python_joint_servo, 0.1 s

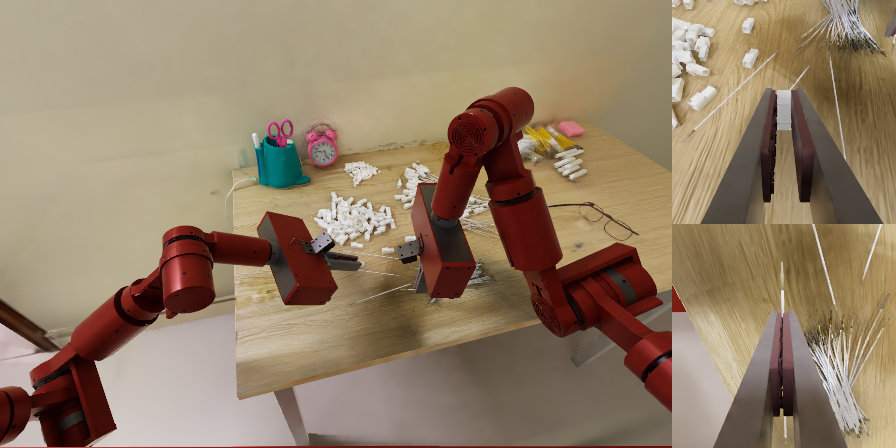R joints 163 -99 -114 -73 31 140 -49, 429 -153 59, 0 -1 -100, 100 0 0, 0. L joints -117 -93 149 -111 -21 70 -5, 481 -33 58, 33 -75 -57, -91 -40 0, 7. Torso joints 501. Base. Head 0 46. Camera 112 -1 543, 70 0 -72, 0 -100 0
right.servo_j([2.836, -1.733, -1.982, -1.272, 0.544, 2.448, -0.855])
right.gripper.move(0.000)
left.servo_j([-2.035, -1.625, 2.596, -1.930, -0.367, 1.221, -0.084])
left.gripper.move(0.007)
torso.move(0.501)
base.move(0.000, 0.000, 0.000)
head.move(0.000, 0.801)

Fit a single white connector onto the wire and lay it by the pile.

left.servo_j([-2.097, -1.590, 2.557, -1.880, -0.630, 1.192, 0.134])
left.gripper.move(0.000)
head.move(0.000, 0.799)
